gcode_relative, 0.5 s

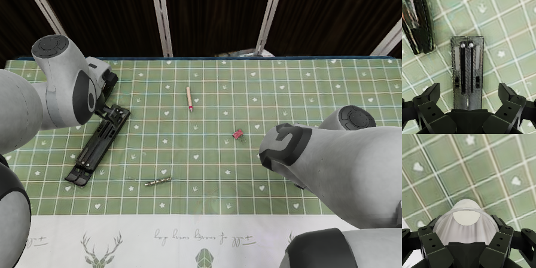R 403 -306 53, 0 0 -100, 92 -38 0, 67. L 521 274 83, 0 0 -100, -39 -92 0, 85. Camera 163 -37 871, 38 3 -93, 5 -100 -1

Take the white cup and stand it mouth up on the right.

T1 G91 G1 X-0.5 Y0.5 Z-0.1 A0.0 B0.0 C0.0 S85.0
T2 G91 G1 X0.1 Y-0.3 Z0.0
